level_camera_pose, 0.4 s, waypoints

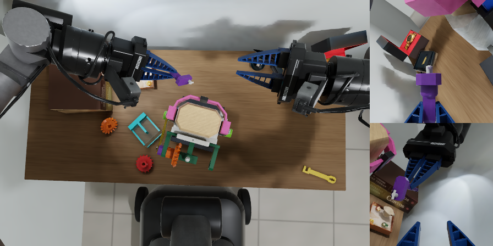R 101 512 148, -96 18 19, 1 -71 71, 25. L -54 574 153, 88 47 -10, -43 66 -62, 10. Camera 858, -4 100 6, 100 4 0
R525628287404518519501429571025 L486643288588547490457566438010

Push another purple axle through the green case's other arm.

R525628287404519519501429571026 L496638291594535503476570433000
